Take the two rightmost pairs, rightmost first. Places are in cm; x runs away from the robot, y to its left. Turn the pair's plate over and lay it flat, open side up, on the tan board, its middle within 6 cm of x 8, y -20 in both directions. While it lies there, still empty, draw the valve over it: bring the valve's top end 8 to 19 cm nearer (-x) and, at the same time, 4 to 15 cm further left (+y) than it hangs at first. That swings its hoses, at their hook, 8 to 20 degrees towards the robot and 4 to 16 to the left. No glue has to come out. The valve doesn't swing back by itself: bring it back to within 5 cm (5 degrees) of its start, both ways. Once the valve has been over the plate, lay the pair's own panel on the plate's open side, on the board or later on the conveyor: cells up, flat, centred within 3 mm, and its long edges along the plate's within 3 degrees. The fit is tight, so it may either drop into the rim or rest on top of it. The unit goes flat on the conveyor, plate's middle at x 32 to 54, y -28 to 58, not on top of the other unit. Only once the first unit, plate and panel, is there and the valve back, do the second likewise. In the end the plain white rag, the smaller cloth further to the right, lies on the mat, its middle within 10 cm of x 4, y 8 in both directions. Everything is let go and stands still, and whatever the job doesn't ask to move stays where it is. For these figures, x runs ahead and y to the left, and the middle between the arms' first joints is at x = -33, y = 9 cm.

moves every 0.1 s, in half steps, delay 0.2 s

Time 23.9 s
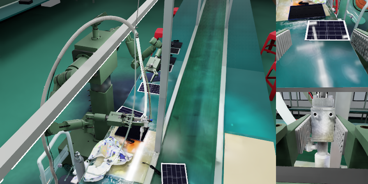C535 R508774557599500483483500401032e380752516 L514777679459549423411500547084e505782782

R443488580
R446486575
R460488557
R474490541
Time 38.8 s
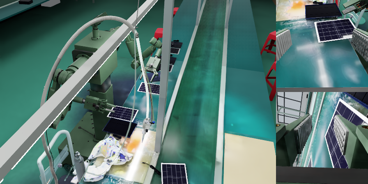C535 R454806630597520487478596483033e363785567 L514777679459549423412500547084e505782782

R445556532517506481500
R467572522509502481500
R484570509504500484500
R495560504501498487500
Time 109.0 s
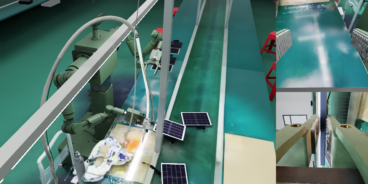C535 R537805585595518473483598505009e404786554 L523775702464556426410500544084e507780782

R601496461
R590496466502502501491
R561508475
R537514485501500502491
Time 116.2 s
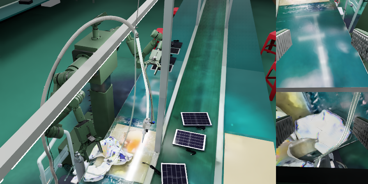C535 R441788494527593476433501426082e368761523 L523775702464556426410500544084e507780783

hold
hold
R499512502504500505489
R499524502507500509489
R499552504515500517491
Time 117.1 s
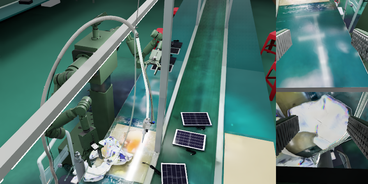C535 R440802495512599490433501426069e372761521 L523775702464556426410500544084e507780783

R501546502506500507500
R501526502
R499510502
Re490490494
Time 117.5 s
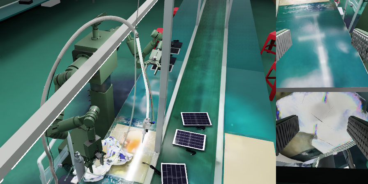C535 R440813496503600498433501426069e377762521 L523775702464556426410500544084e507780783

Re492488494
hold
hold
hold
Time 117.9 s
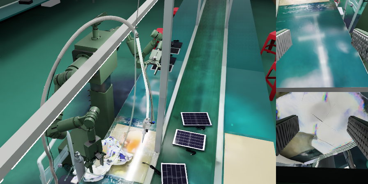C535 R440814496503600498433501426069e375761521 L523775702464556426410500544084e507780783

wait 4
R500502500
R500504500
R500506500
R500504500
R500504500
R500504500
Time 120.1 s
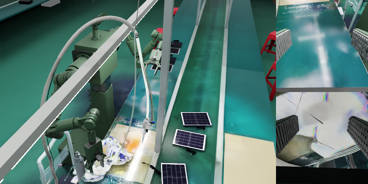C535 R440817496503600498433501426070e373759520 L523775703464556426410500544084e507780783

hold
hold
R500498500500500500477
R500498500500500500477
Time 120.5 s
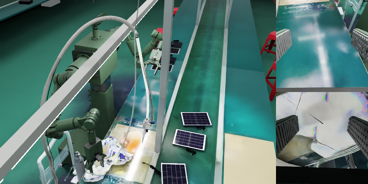C535 R440817496503600498433501426070e372758520 L523775703464556426410500544084e507780783

R500496500500500500460
R501496502500500500476
R502500501500500500462
R501502502502500499476
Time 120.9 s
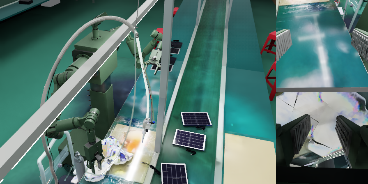C535 R440817496503600498433500426038e372758520 L523775703464556426410500544084e507780783

R501502502500500500483
R501500502500500500484
R501500502500500500486
R498500501500500500487
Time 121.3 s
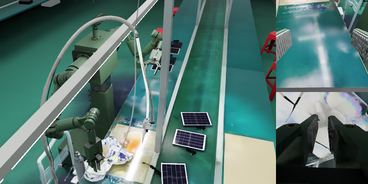C535 R440817496503600498433500426014e372758520 L523775703464556426410500544084e507780783

R498502501500500500489
R500502500500500500490
R500500500500500500490
hold
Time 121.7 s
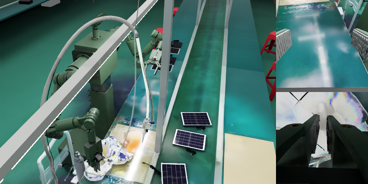C535 R440817496503600498433500426010e372758520 L523775703464556426410500544084e507780783

hold
hold
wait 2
R501490502
R501480502
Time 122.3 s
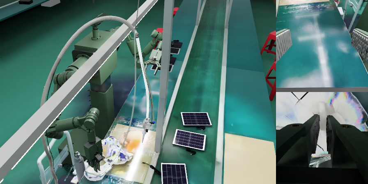C535 R440817496503600498433500426010e372758519 L523775703464556426410500544084e507780783

R504456499499500498491
R506434498496500495491
R514410498488500487491
R520394498482500480491
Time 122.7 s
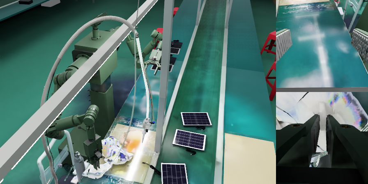C535 R440810497504600497433501426009e374756518 L523775703464556426410500544084e507780783

R531392506478496475491
R539396514475494472491
R545420541481486476491
R549442565487478485491
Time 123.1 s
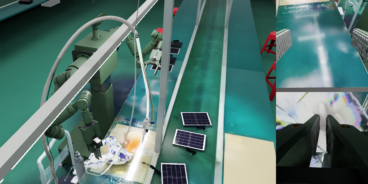C535 R446788498520597484434501425009e374753515 L523775703464556426410500544084e507780783

R556464588493470491491
R560476604499464496491
R560482610499464498491
R560484610499466496491
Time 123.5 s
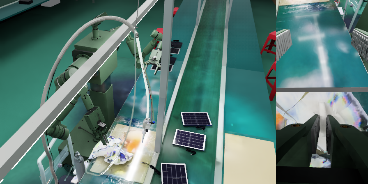C535 R456777514532593482450501414009e383752514 L523775703464556426410500544084e507780783

R555490614499466496491
R549494615499468498491
R547496616499470498491
R545498618499470498491
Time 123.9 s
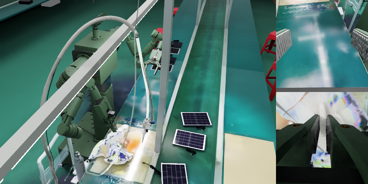C535 R467775535537592490470501404009e400751513 L523775703464556426410500544084e507780783

R545504618499472498491
R547508616500474500491e610516565
R547518616499478502491e607522580
R550524619501482502491
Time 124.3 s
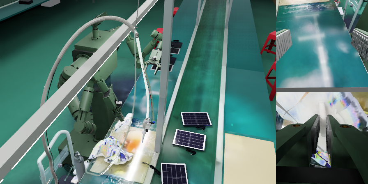C535 R478775563539592498494501400009e424751521 L523775703464556426410500544084e507780783

R550528613499484504491
R548530611499486504491e568518589
R548528611499486504491e560524595
R547530616500484506491
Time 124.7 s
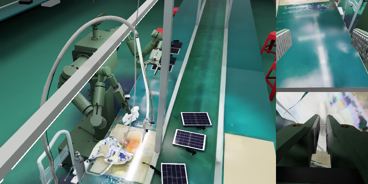C535 R489781587537593503507500400009e443754537 L523775703464556426410500544084e507780783

R548530613499484504491
R550530611499484504491e537508587
R549530609500486506491e530510593
R546532612500486506491
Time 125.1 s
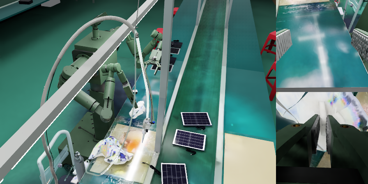C535 R500787611533594506518500402009e454755555 L523775703464556426410500544084e507780783

R539538595498488507491
R533546580498490509491e510506574
R525556566497494511491e501516570
R516564558497496513491
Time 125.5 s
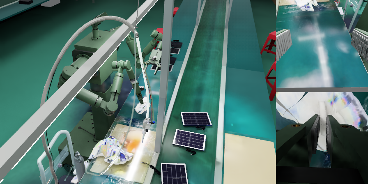C535 R509795632527596508527501404009e459755571 L523775703464556426410500544084e507780783

R514560544497496511491
R512554536496496509491
R508538527496498507491e494508545
R505524517498498507491e492510540
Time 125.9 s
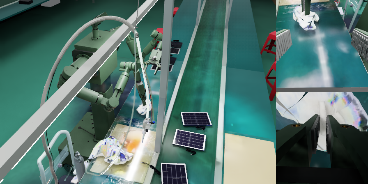C535 R513808644519598507530501405009e460756583 L523775703464556426410500544084e507780783

R499512513
R499502504
R500500500
hold
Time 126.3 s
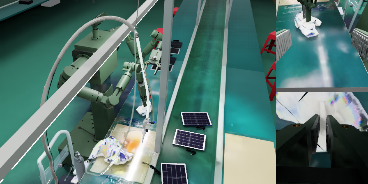C535 R514812647515599506531501405009e459757589 L523775703464556426410500544084e507780783

hold
hold
R500500500500500500540
R500500500500500500540
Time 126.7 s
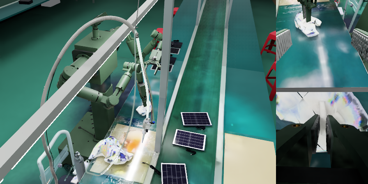C535 R514812647515599506531501405009e459757589 L523775703464556426410500544084e507780783

R500500500500500500540
R500500500500500500526
R500500500500500500512
R500500500500500500507
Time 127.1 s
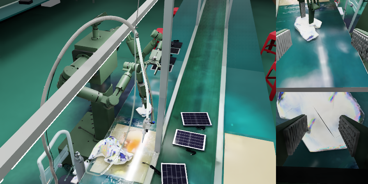C535 R514812647515599506531501405050e459757589 L523775703464556426410500544084e507780783

hold
hold
hold
R500498500
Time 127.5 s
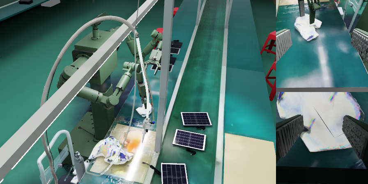C535 R514812647515599506531501405057e459757589 L523775703464556426410500544084e507780783

R500494500
R499472498499502498527
R497452497501502498527
R488436478502504493520
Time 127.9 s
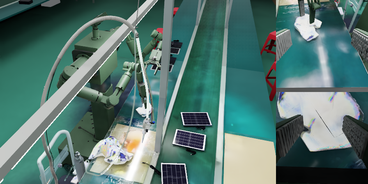C535 R514811647515599506531501405061e459757589 L523775703464556426410500544084e507780783

R479428460503508489506e490516488
R466436439503512482500e475540476
R454448426506514478500
R460460430505512480500
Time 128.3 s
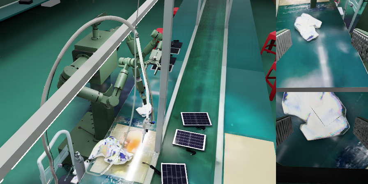C535 R510797640522597506527500404083e459758586 L523775703464556426410500544084e507780783

R465468441504512484500
R478480465504508491500
R489492482503504495500
R496498493
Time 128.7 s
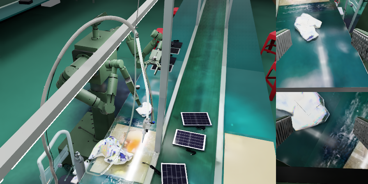C535 R502789627536593507518500402083e453765579 L523775703464556426410500544084e507780783

hold
hold
hold
hold
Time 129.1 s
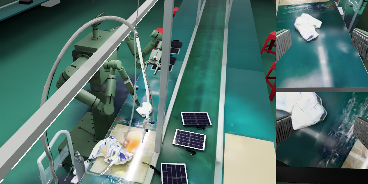C535 R501788625537593507517501401083e452766578 L523775703464556426410500544084e507780783

hold
hold
hold
hold
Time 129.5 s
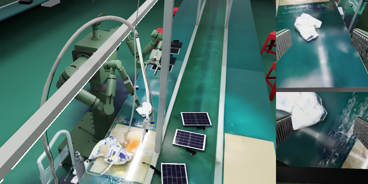C535 R501788625537593507517501401083e452766578 L523775703464556426410500544084e507780783

hold
hold
hold
hold
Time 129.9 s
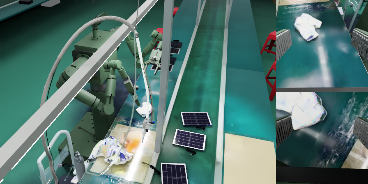C535 R501788625537593507517501401083e452766578 L523775703464556426410500544084e507780783

hold
hold
hold
hold
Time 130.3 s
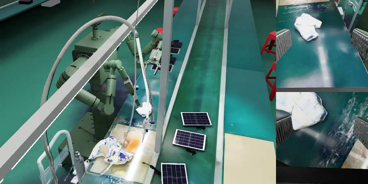C535 R501788625537593507517501401083e452766578 L523775703464556426410500544084e507780783

done
